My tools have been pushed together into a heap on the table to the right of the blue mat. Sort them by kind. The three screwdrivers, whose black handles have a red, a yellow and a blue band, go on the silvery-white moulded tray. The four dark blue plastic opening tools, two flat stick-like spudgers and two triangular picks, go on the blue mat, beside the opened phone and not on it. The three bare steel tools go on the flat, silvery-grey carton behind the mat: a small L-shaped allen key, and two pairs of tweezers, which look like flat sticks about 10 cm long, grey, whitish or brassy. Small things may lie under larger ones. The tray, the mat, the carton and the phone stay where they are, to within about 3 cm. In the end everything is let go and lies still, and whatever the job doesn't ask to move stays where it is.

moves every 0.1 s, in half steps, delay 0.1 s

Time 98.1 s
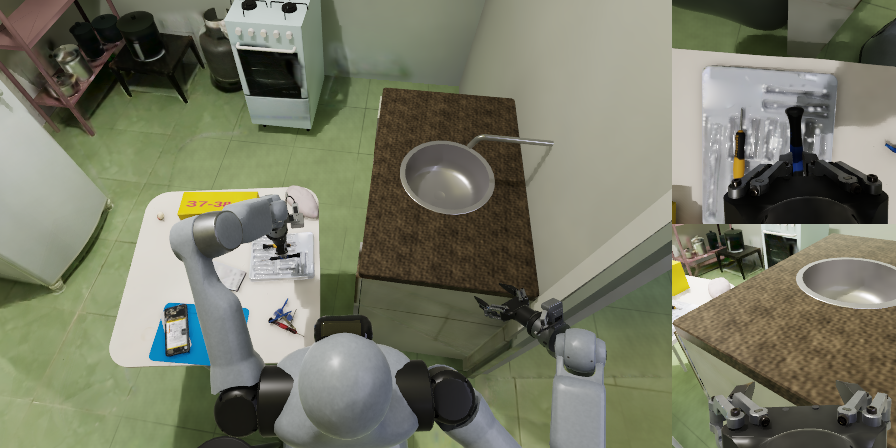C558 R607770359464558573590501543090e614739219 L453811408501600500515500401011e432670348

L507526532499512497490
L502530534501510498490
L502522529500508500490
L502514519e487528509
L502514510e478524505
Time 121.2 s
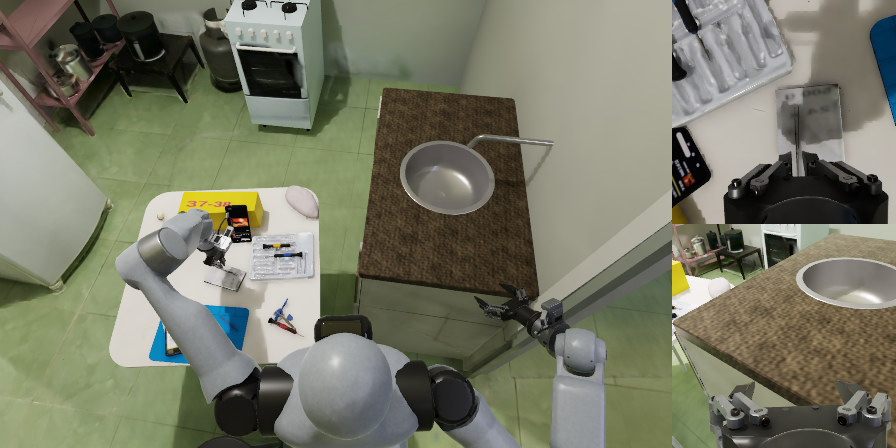C558 R607770359464558573590501543090e614739219 L397817401501600501464501407016e404675337

L551474447498502499510
L551484447
L555496444
L557502440
L542502458
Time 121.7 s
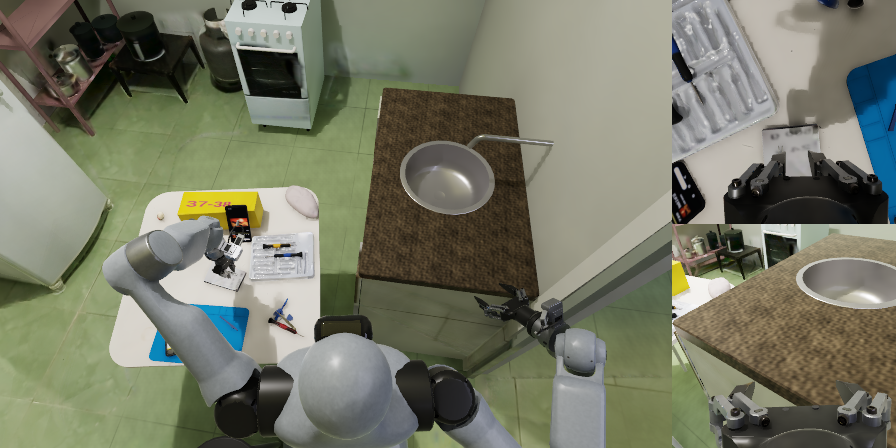C558 R607770359464558573590501543090e614739219 L410814388501600501463501407026e406666331

L541502460498502499500
L548500454
L559500444499504497500
L544500459
L541502460
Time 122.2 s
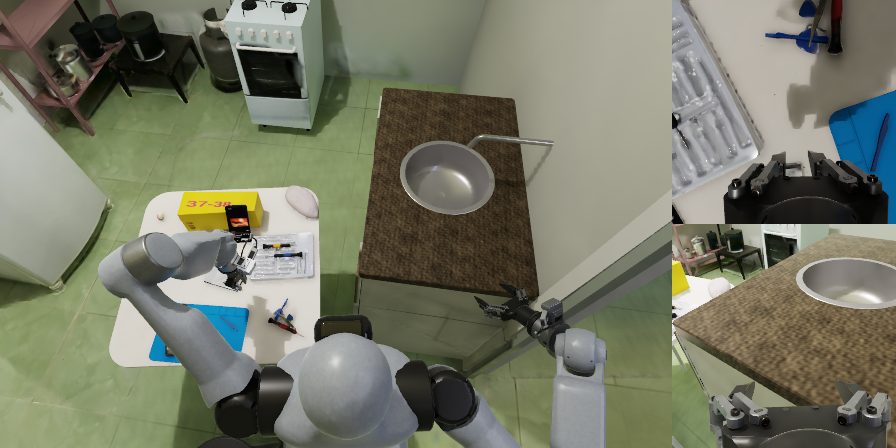C558 R607770359464558573590501543090e614739219 L420814377502600500461501408026e407662328

L547500456
L559500444
L544500459e518486500
L544502459498504499500e517488501
L545500455
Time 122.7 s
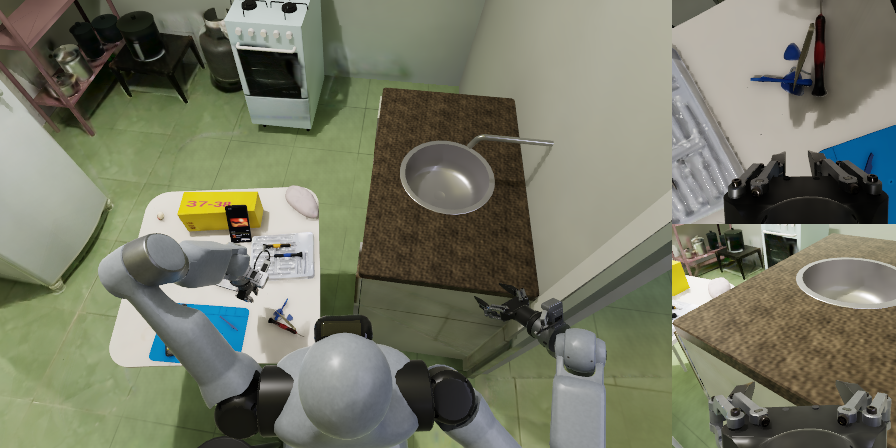C558 R607770359464558573590501543090e614739219 L430814368502600500461501408026e410659327

L556500447
L543500460
L536502466498504499500
L530500470
L529500471
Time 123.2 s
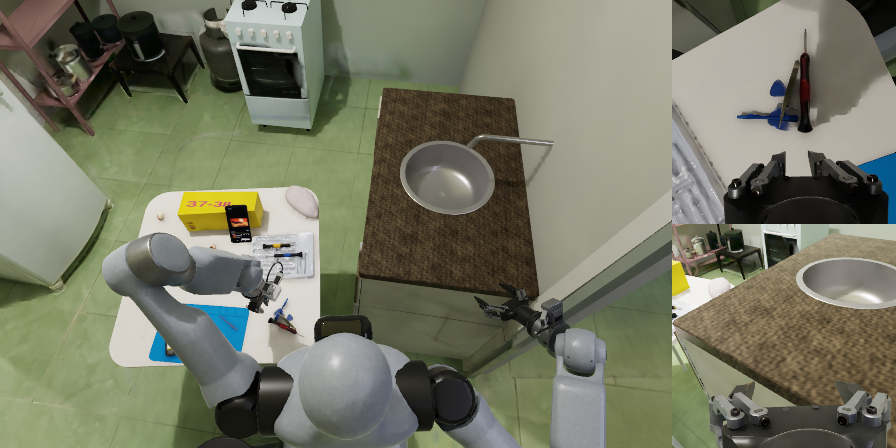C558 R607770359464558573590501543090e614739219 L440814358502600500459501409026e412657327

L524500478
L519500482
L516500485500502500500
L514500489
L513500491
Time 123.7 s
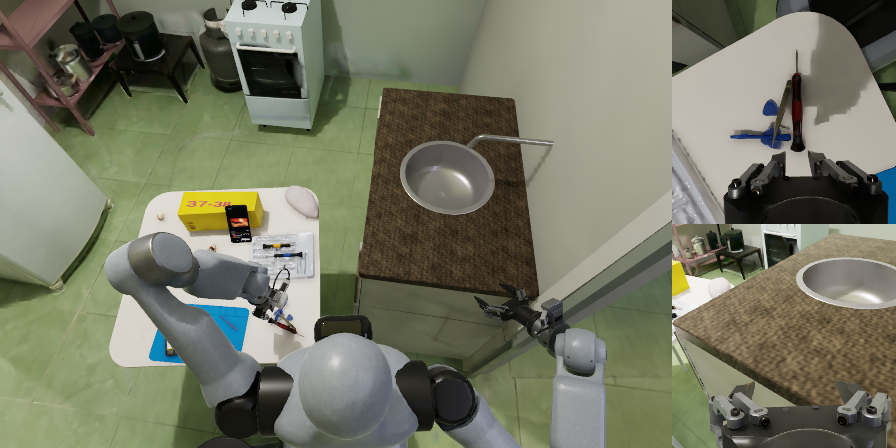C558 R607770359464558573590501543090e614739219 L445814354501600500458501409026e414657327

L511500490
L510502489
L511502490
L508502493
L504500495
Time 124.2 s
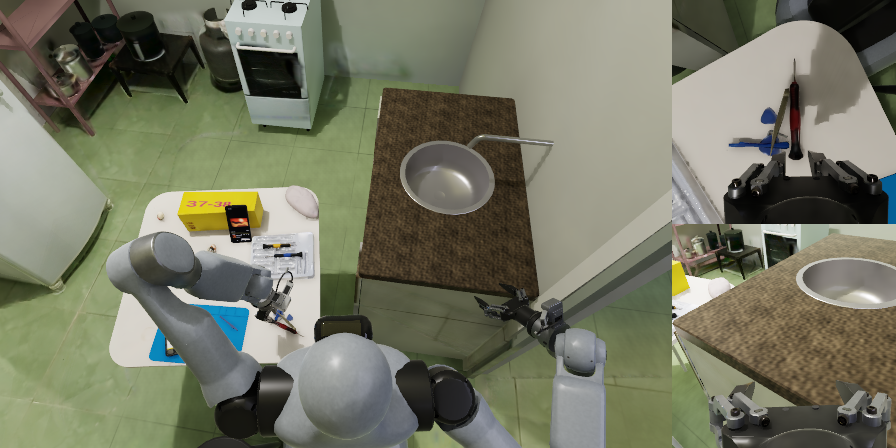C558 R607770359464558573590501543090e614739219 L447814352502600500458501409026e414657328

hold
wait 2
L519520491498502499500
L537540482
L531554481
L518556484
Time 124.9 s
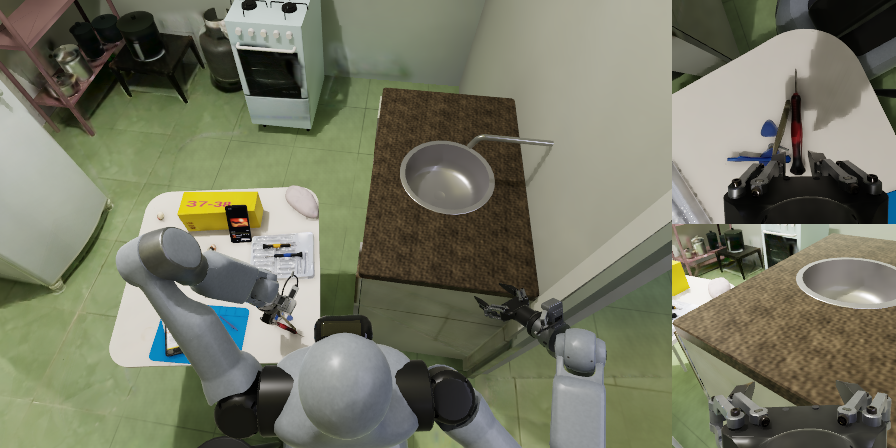C558 R607770359464558573590501543090e614739219 L451820350502600500457501410026e416661333

L507546494
L504534497
L502522501
L500514500
L501506503500502500474
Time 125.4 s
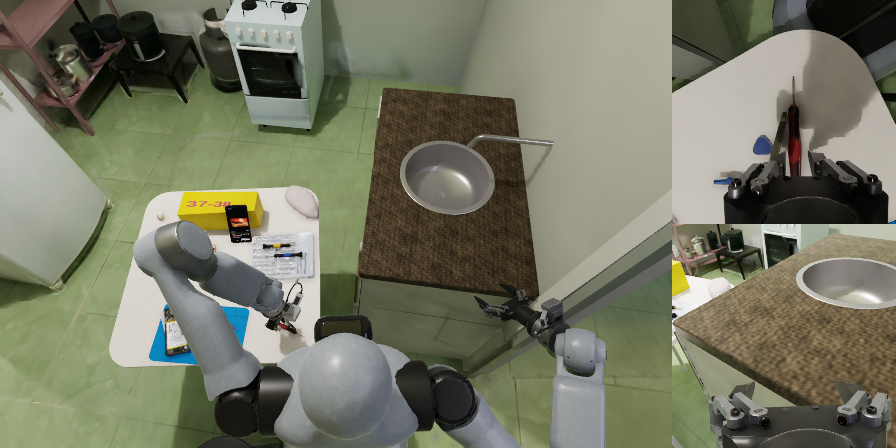C558 R607770359464558573590501543090e614739219 L452828349502600499457500410026e417668341

L499502502500502500474
L500502500500500500484
L500502500500500500489
L500502500500500500489
L500502500500500500489
L500492500
L500484500
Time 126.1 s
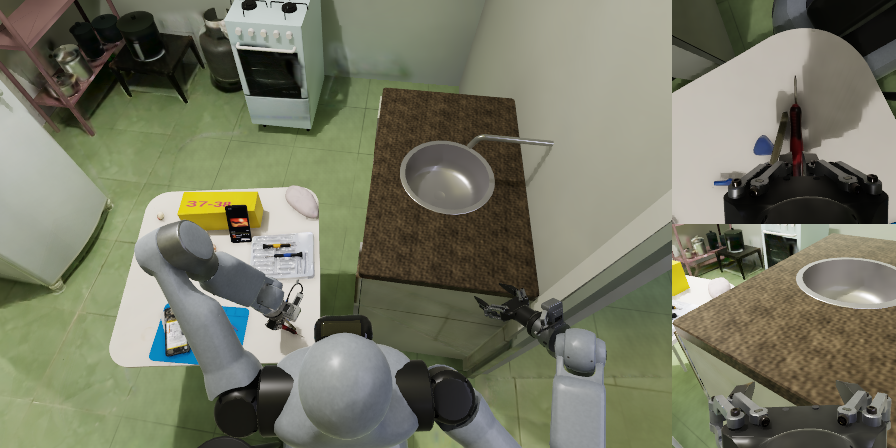C558 R607770359464558573590501543090e614739219 L452828349502600499457500410012e417668340

L500464500
L500450500
L501438503
L500434500
L500458500
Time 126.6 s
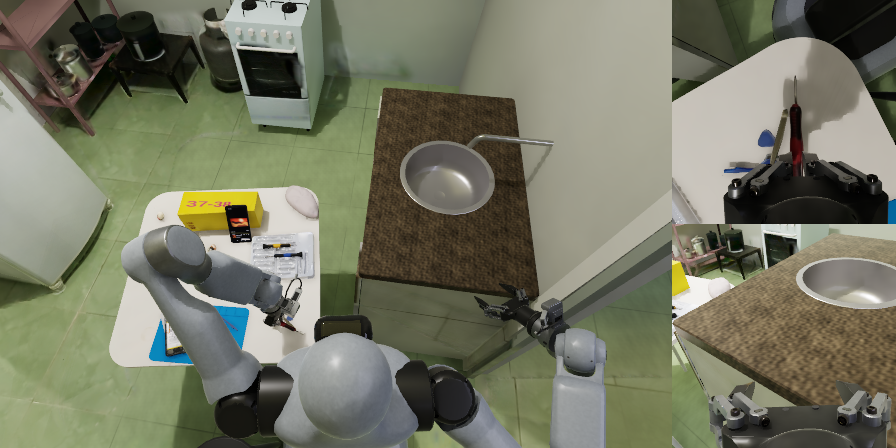C558 R607770359464558573590501543090e614739219 L452817349502600499457500410012e417660333

L499486502
L499498497
hold
L497498530500496500490
L493498558500490500490
L490498573503488499490
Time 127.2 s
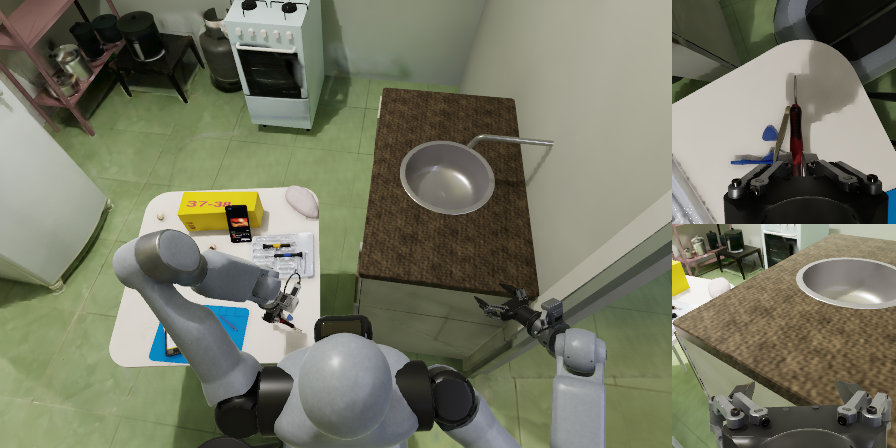C558 R607770359464558573590501543090e614739219 L452814352502600499459500409012e416657330

L491500571503488499490
L490500573500488500490
L490498579500486500490
L493498558502490501490
L493498557502490501490
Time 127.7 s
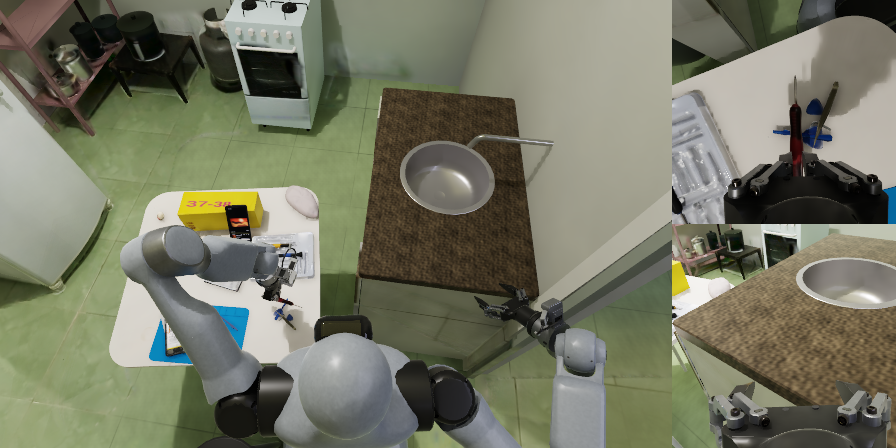C558 R607770359464558573590501543090e614739219 L449813369502600499469500405012e417660334

L493498563500486500490
L489498581502484501490
L493500557502488501490
L493500557500486500490
L492498565500482500490
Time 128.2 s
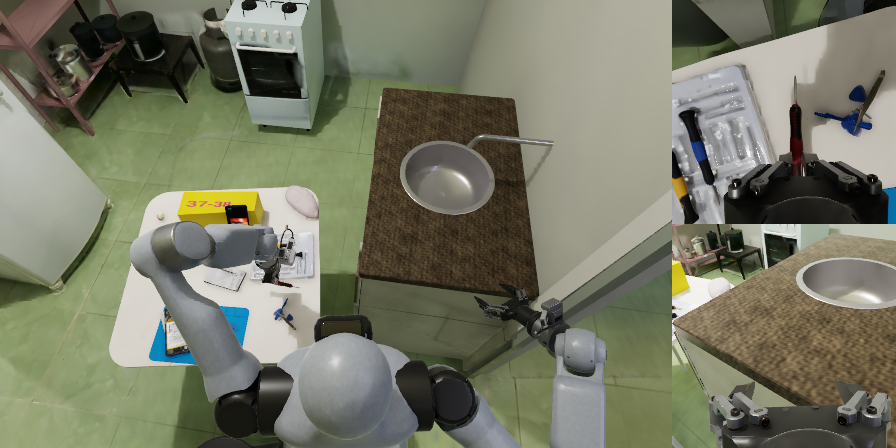C558 R607770359464558573590501543090e614739219 L447813383502600500480500402012e419664338

L488496583502480501490
L492498556502486501490
L492508549502484501490
L496516547500480500490
L495516548500480500490
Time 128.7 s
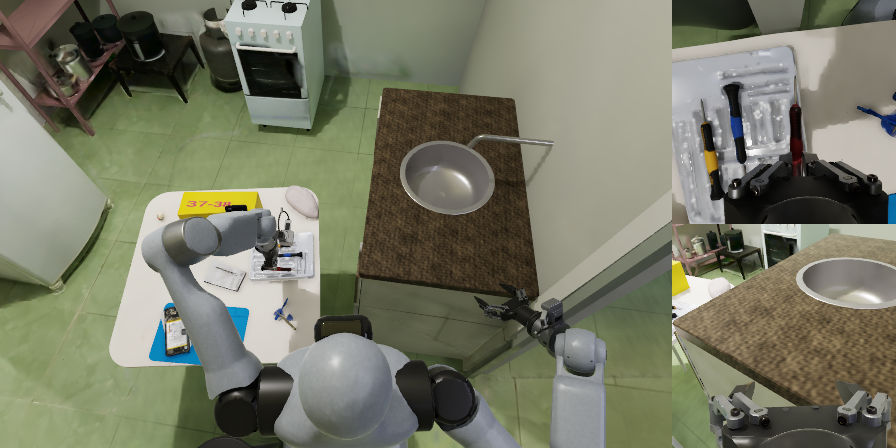C558 R607770359464558573590501543090e614739219 L445815399502600500498500400012e420669343

L495512540500484500490
L497508525500492500490
L499514513
L500518504
L502518501
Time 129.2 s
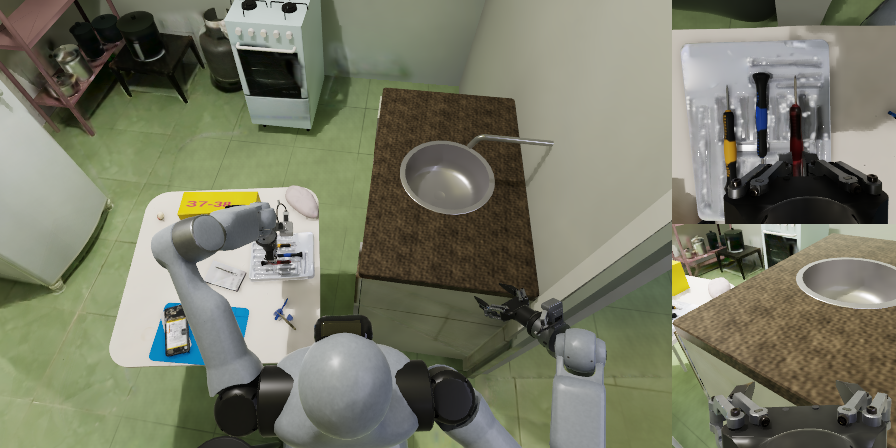C558 R607770359464558573590501543090e614739219 L444818404502600500505500400012e421674347

L503514504
L503512504
L501512503e490512502
L502512501e490512502
L502512501
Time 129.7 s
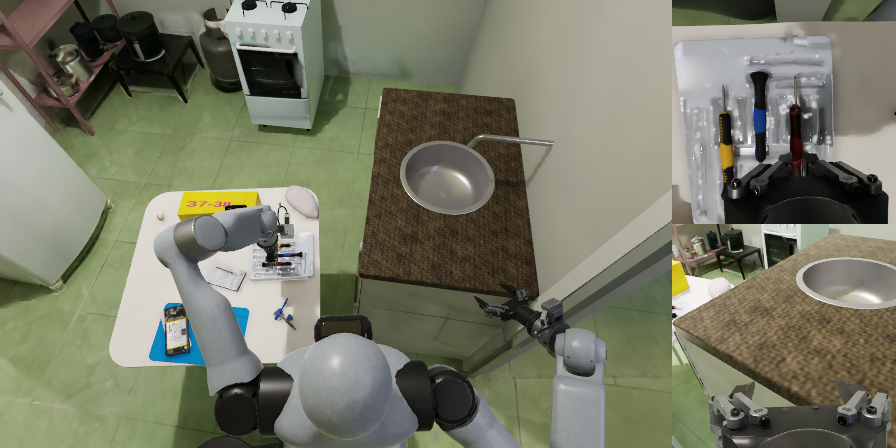C558 R607770359464558573590501543090e614739219 L444821404502600500505500400012e421677348

L501508503
L500504504502500501515
L500500504502500501515
L500500500500500500512
hold
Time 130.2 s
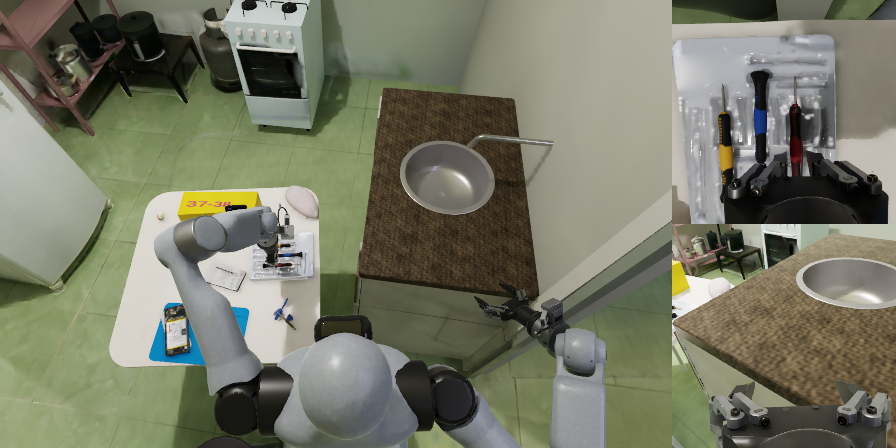C558 R607770359464558573590501543090e614739219 L444822405502600500505500400023e421678349

hold
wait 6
L500476500
L500452500500502500500
L504448478503512499493
L507462448503520499493
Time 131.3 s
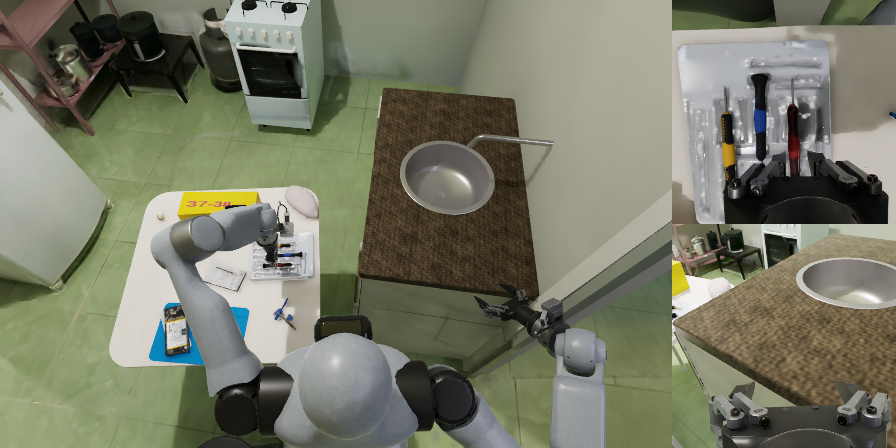C558 R607770359464558573590501543090e614739219 L445815403502600501502501400023e420674346

L507480442500516500495
L510496441500518500500
L509508434500522500500
L510514423497522501500
L510514425498524499500
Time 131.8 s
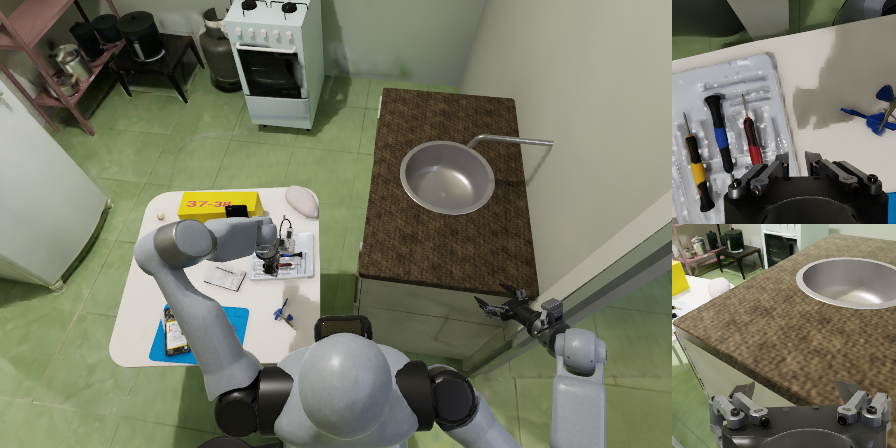C558 R607770359464558573590501543090e614739219 L447815387502600500483501401019e417667340

L510514425500528500500
L508510435500524500500
L511510434498526499500
L509510438500528500500
L506508450500520500500
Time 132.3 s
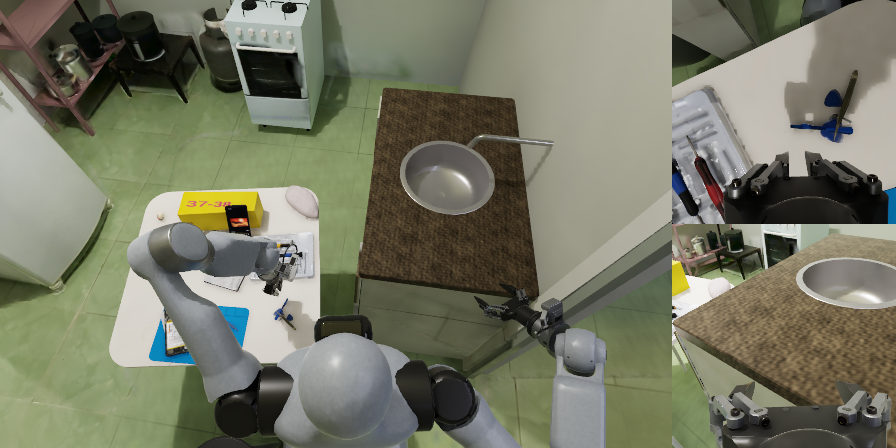C558 R607770359464558573590501543090e614739219 L450818371502600500460501409019e417664337

L505506460500520500500
L504506467500522500500
L505506465498520499500
L503504475500514500500
L500504480500512500500
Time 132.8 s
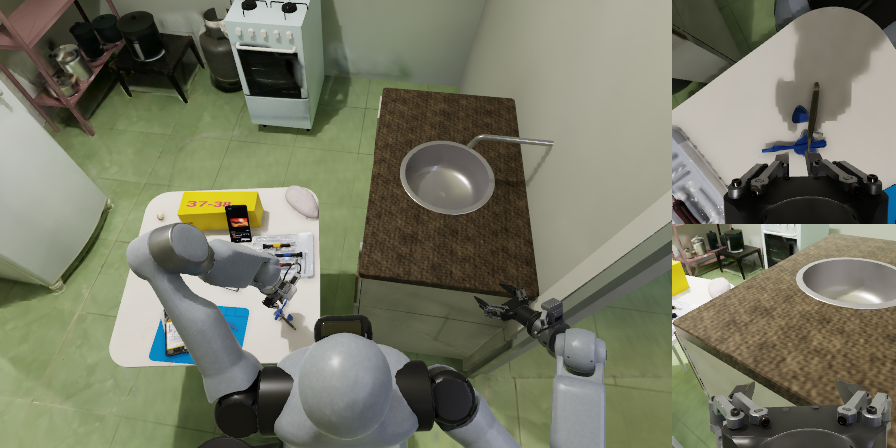C558 R607770359464558573590501543090e614739219 L451819363503600499445501417019e418662336

L501504483500512500500
L502502486500510500500
L501502487502510501500
L501502489502510501500
L501502489499508502500
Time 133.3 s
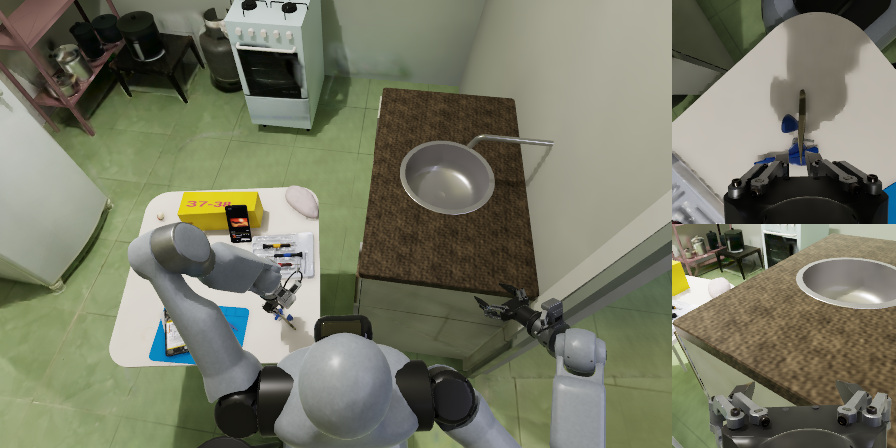C558 R607770359464558573590501543090e614739219 L451820359502600499437501422019e419662336

L501500489500508500500
L502500492500506500500
L500500496
hold
hold
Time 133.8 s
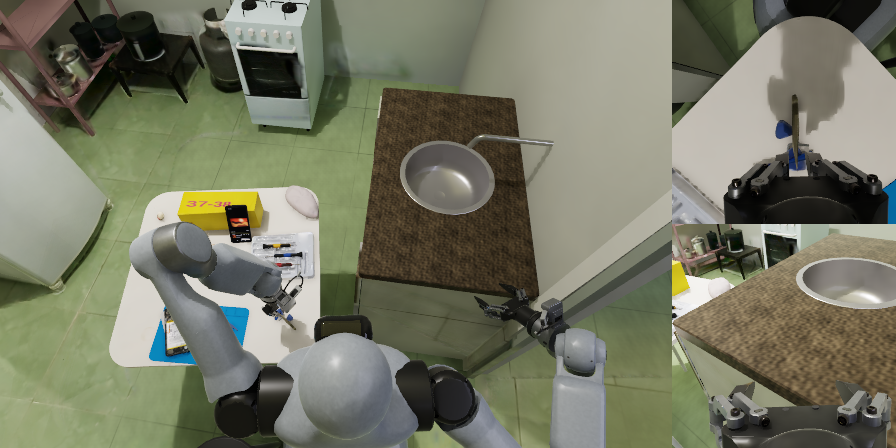C558 R607770359464558573590501543090e614739219 L452820357502600499434500425019e419662336

hold
L504502497
L507504494
L509506491
L509506491
L509504491
L510504493
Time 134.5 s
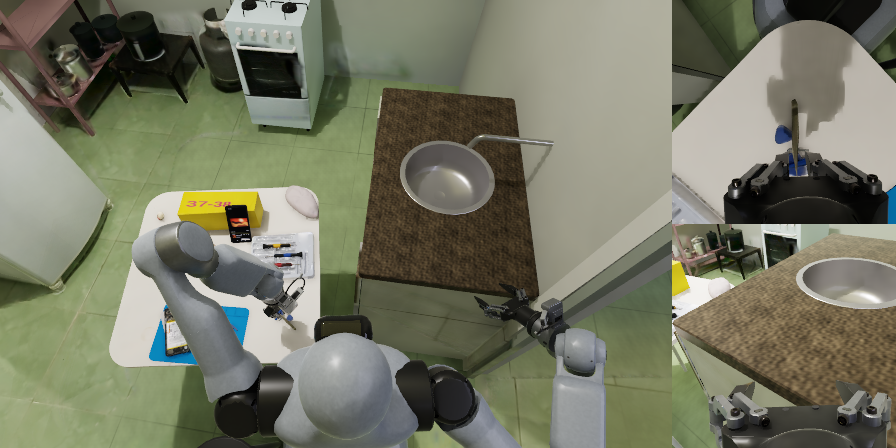C558 R607770359464558573590501543090e614739219 L453821356502600499434500425019e420662337

L510506493
L511506492
L511506492
L511506492
L508504493
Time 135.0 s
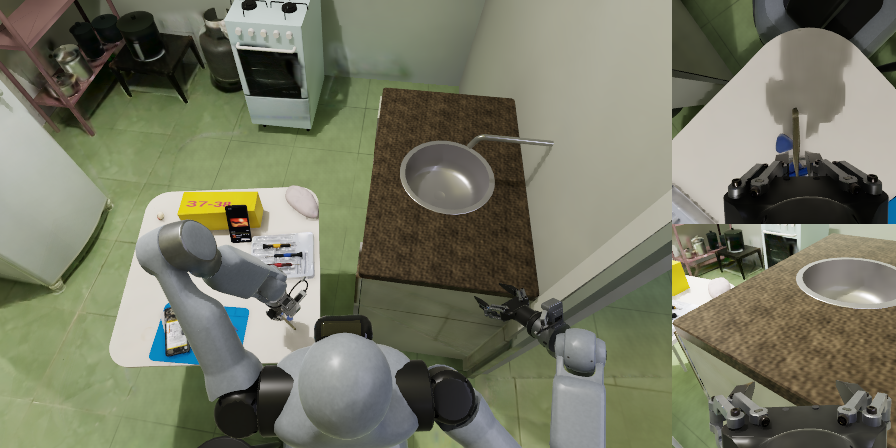C558 R607770359464558573590501543090e614739219 L455823354502600499434501425019e421664339

L508504493
L508506493e491510505
L508508493e490512507
L509508491
L508508493
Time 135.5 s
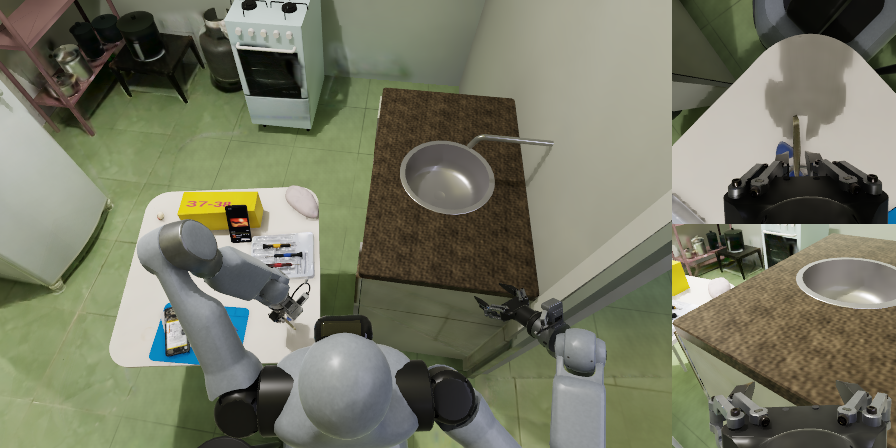C558 R607770359464558573590501543090e614739219 L457824353502600499434500425019e420665340

L509508491
L509506491
L511506492
L506504496
L504508497
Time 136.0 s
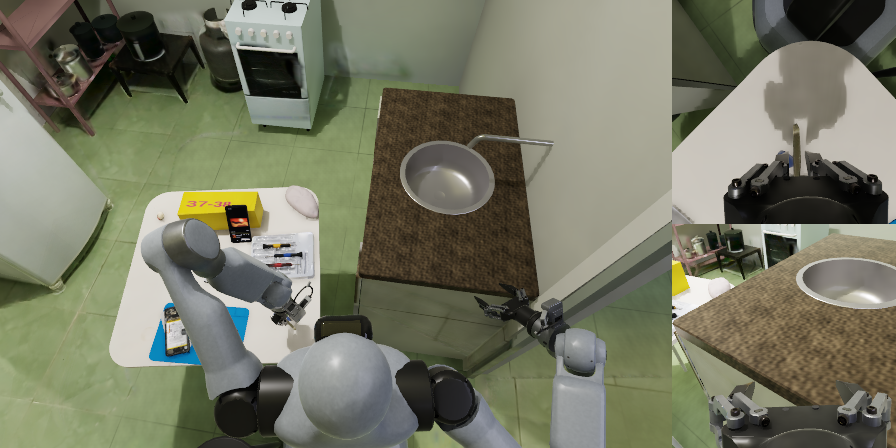C558 R607770359464558573590501543090e614739219 L458825351502600499434500425019e421667342

L501510498
L501512498
L502512501e492516507
L501510503e489514506
L502506501
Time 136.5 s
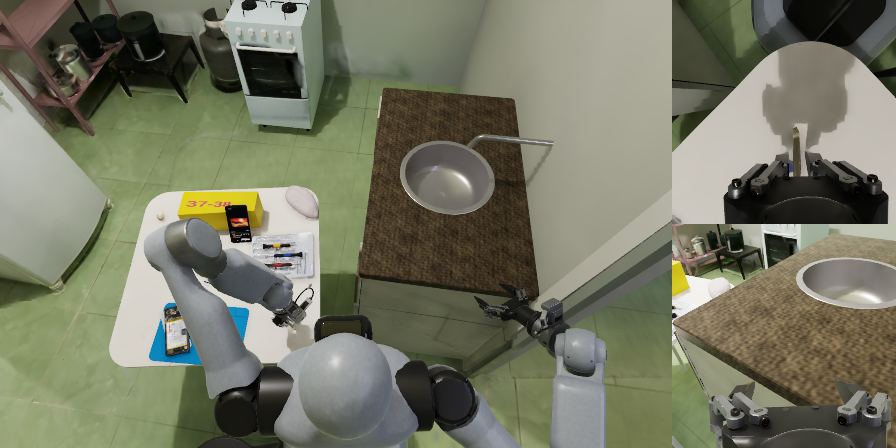C558 R607770359464558573590501543090e614739219 L459828351502600499434500425018e421669343

L500504500
L500506500
L499506502
L501506503
L501506503
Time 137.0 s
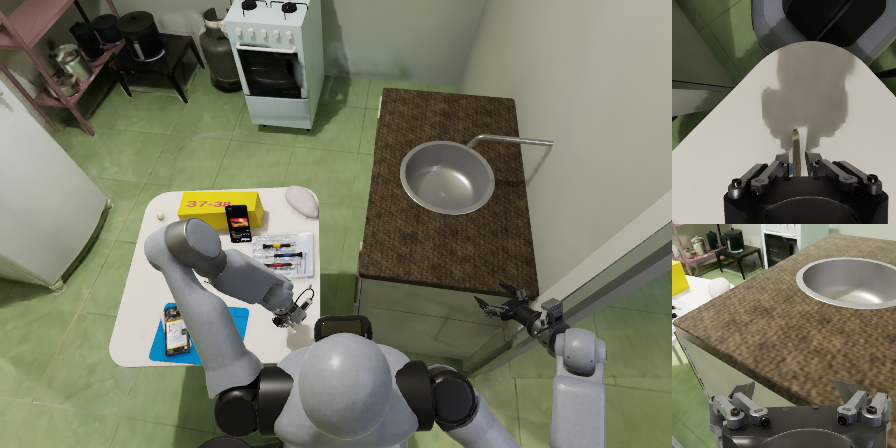C558 R607770359464558573590501543090e614739219 L459829351502600499434500425019e420671344

L499506502
L500500500
hold
L500498500
hold
L500500500
L499502502
hold
hold
hold
hold
L500502500
L500504500
L500504500
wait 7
L500504500500500500482
L500504500500500500482
L501488503500500500489
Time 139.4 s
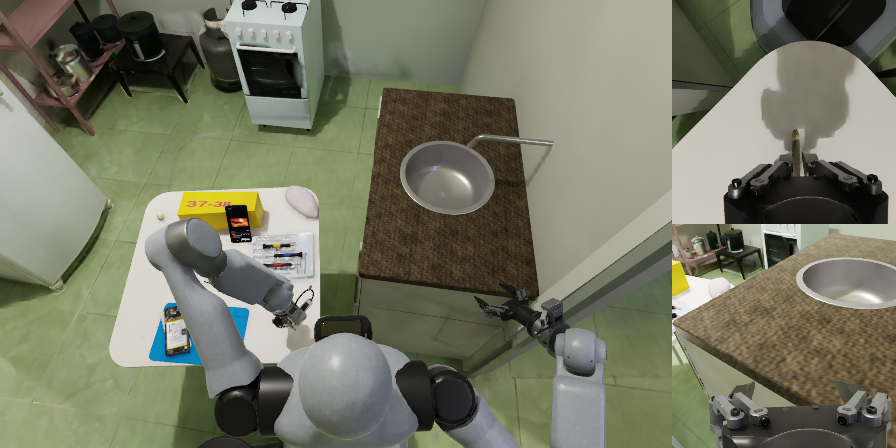C558 R607770359464558573590501543090e614739219 L459830350502600499434500425008e420669343

L501468503500500500493
L502440501500500500493
L503420499500500500493
L504446502
L504480502
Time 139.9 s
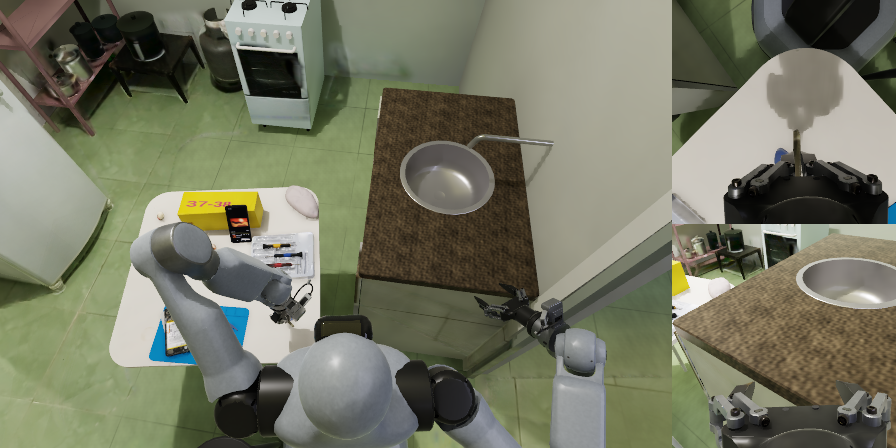C558 R607770359464558573590501543090e614739219 L459817351501600499434500425008e419662337

L500498496
L500498496
hold
hold
L475500517500498500493
L451500534500494500493
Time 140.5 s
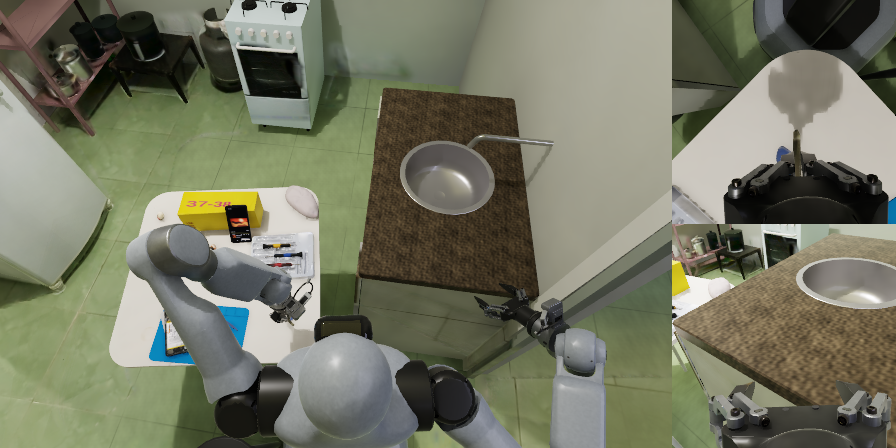C558 R607770359464558573590501543090e614739219 L458817351502600498434500425008e418661335

L450500536502494501493
L450498536502494501493
L442498539500494500493
L437498546502492501493
L437498546502492501493
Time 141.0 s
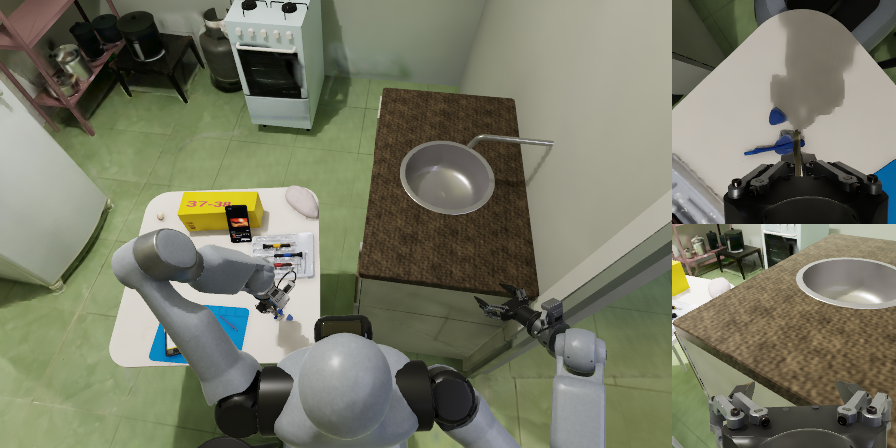C558 R607770359464558573590501543090e614739219 L444817360502600498438500421008e412661331

L437498546502492501493
L437498546502492501493
L437500546502490501493
L434500547502490501493
L436500543501490503493
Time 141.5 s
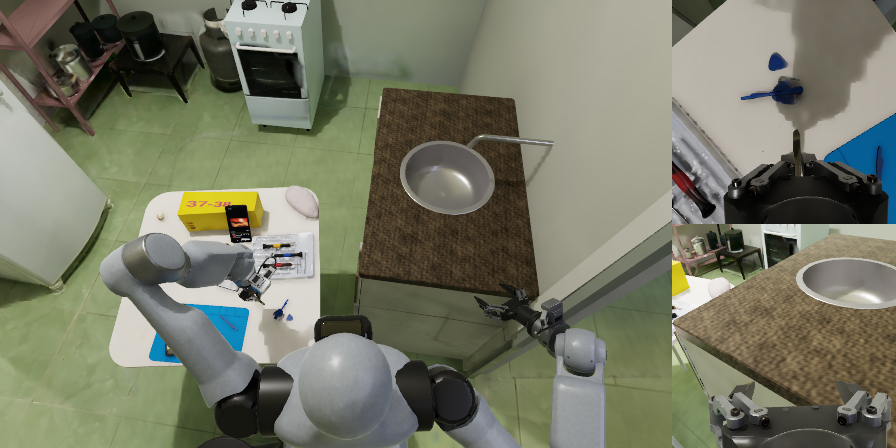C558 R607770359464558573590501543090e614739219 L429817370502600499444501417008e407663329

L436500543499490502493
L436500543500490500493
L435500545502488501493
L437500541502488501493
L436500543500486500493
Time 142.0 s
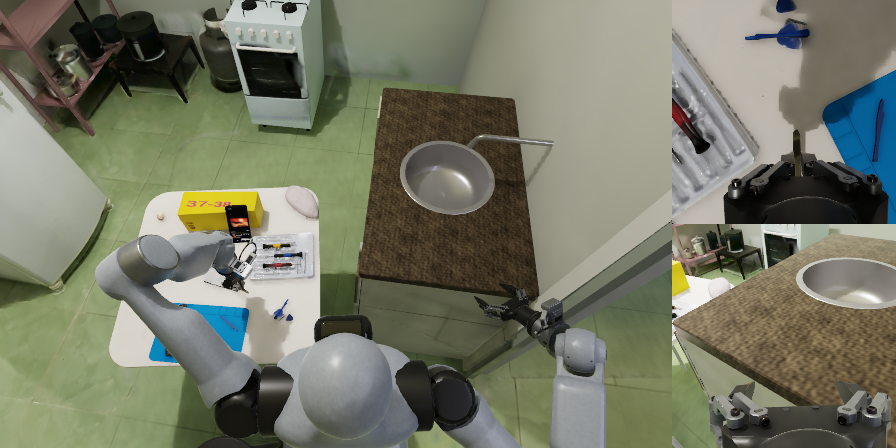C558 R607770359464558573590501543090e614739219 L414816380502600499451500413008e403667329

L436500543500486500493
L445512538502486501493
L456520528501488503493
L467522520499490502493
L474516519500492500493
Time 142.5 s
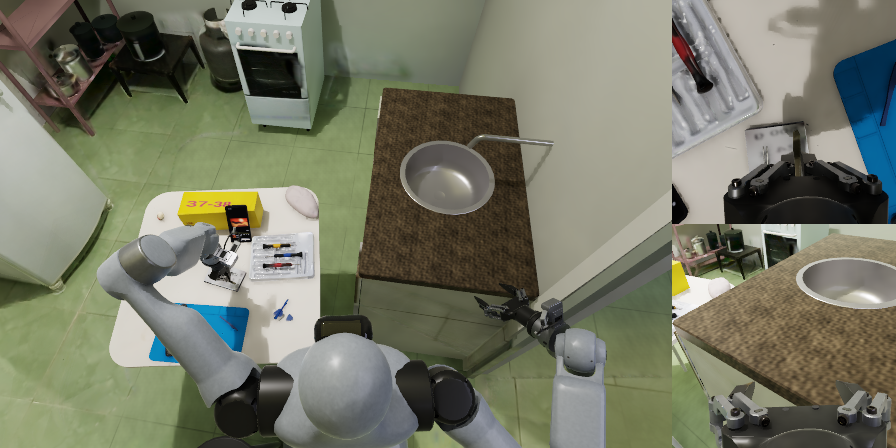C558 R607770359464558573590501543090e614739219 L402819388502600499461500408008e401672331

L483510512
L493514506
L498518504
L499518502
L499514502
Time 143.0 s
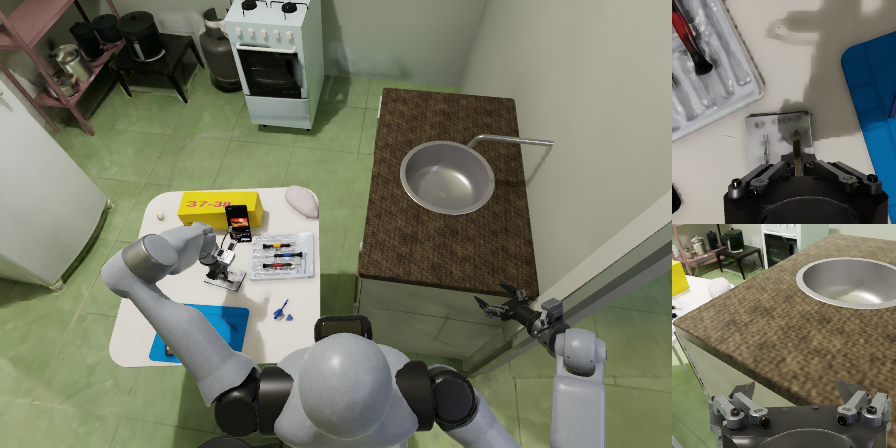C558 R607770359464558573590501543090e614739219 L400823389502600499463500407008e400675333

L499512502
L499512502
L498512504
L498512504
L498506504502500501514
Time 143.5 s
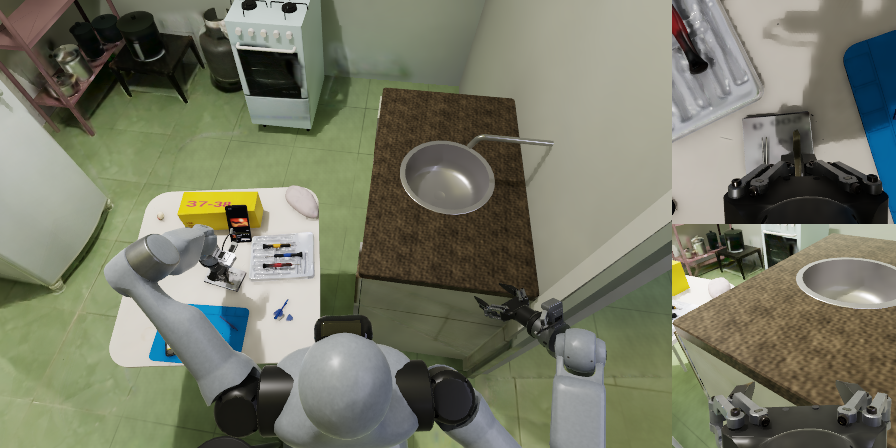C558 R607770359464558573590501543090e614739219 L400825389502600499463500407008e400677335

L501502503502500501511
L502500501500500500508
hold
hold
hold
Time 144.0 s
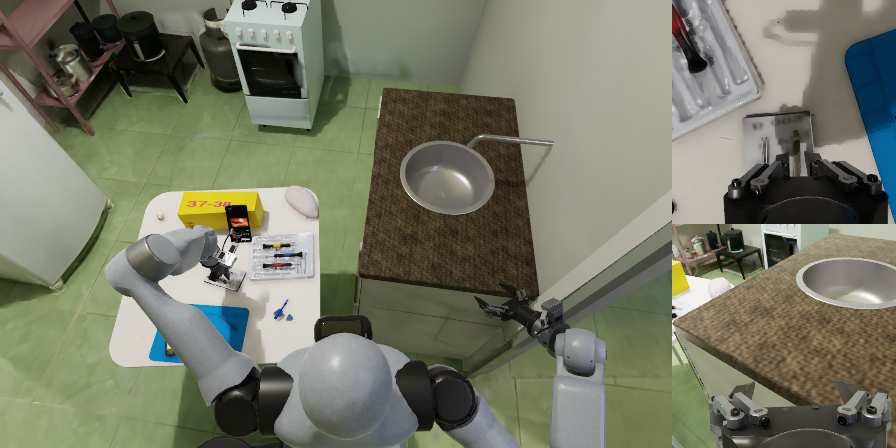C558 R607770359464558573590501543090e614739219 L400826390502600499463500407017e400676334

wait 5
L500474500500498500500
L500448500500494500500
L522446490502482501500
L545460475502472501500
L547476467498478499500
L550492468498478499500
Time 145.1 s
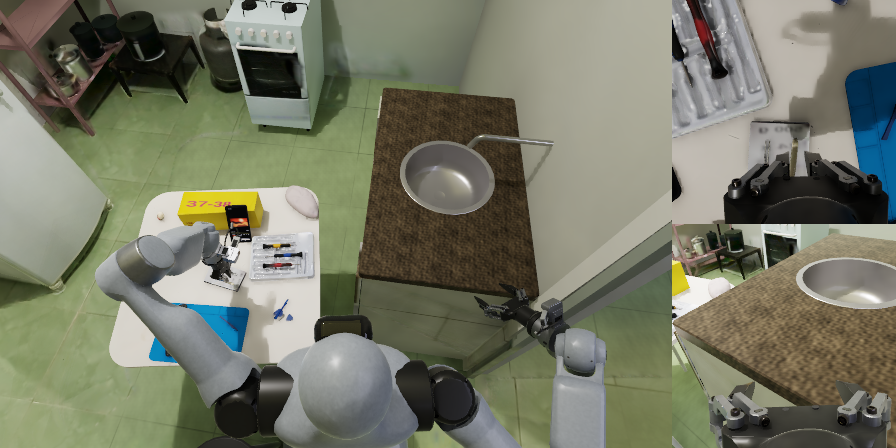C558 R607770359464558573590501543090e614739219 L405816387502600500477500403017e401670330

L556502464500472500500
L552504469500478500500
L550504468500476500500
L557506467500468500500
L544504472499480497500
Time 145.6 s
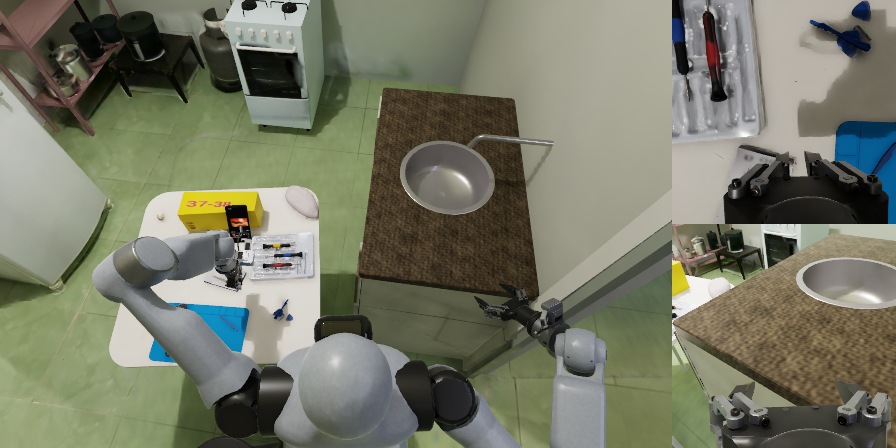C558 R607770359464558573590501543090e614739219 L417817380501600500502500400017e402667328

L540504475501480498500
L546506473502468501500
L558506465500464500500
L554506465498464499500
L548506467499464497500e526490514
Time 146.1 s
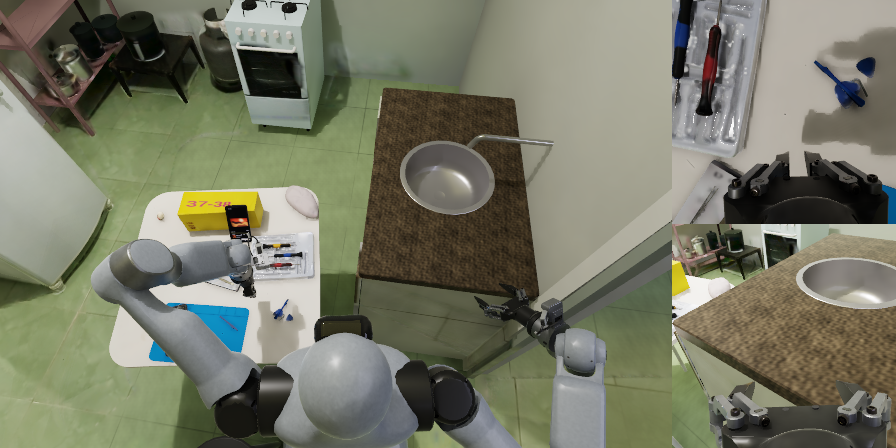C558 R607770359464558573590501543090e614739219 L430818372501600501533501406017e401668328

L547506469501464498500e539482520
L535504472499464502500
L535506472499464502500
L536506475500464500500e537488520
L534504474498466499500e555476524
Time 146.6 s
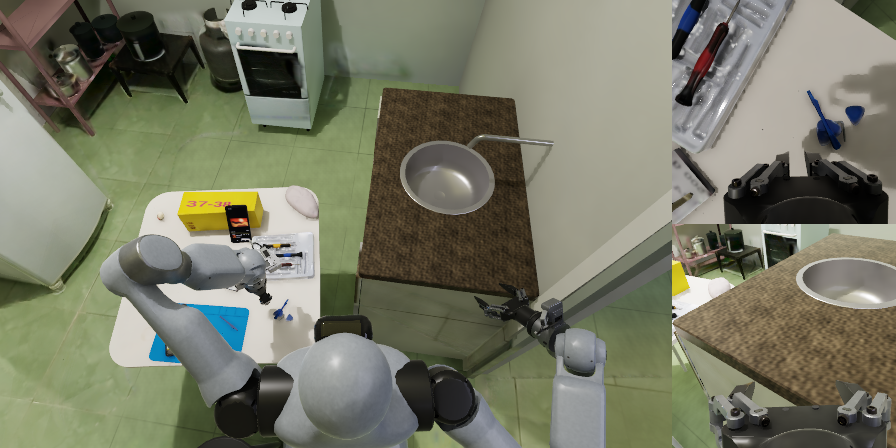C558 R607770359464558573590501543090e614739219 L441820366503600502564500423017e406666331

L511502485498480504500
L510502489499482502500
L514502489500478500500e541484512
L517502488500480500500e552480516
L503500493501488503500
